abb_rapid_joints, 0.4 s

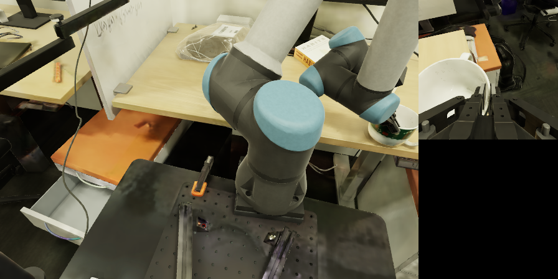R joints -230 -54 141 -199 -130 57, -351 -265 543, -64 30 -70, 42 91 0, 7. Camera 82 366 1053, 10 -70 -71, -99 -14 0
MoveAbsJ [-229.7,-54.4,140.6,-199.1,-130.1,57.0], vmax, fine, tool0;
g_MoveTo 7.2;

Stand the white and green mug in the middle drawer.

MoveAbsJ [-230.3,-60.4,143.5,-199.0,-126.8,52.5], vmax, fine, tool0;
g_MoveTo 0.0;
